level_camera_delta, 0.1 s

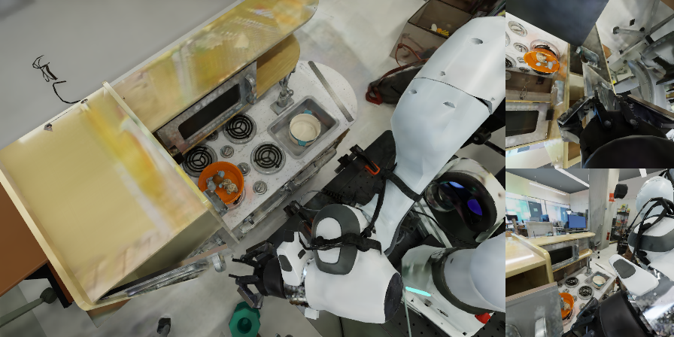R -37 673 -14, -70 70 10, -21 -8 -97, 30. Camera 973, 0 95 33, 100 0 0

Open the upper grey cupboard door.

R516496518478508487500
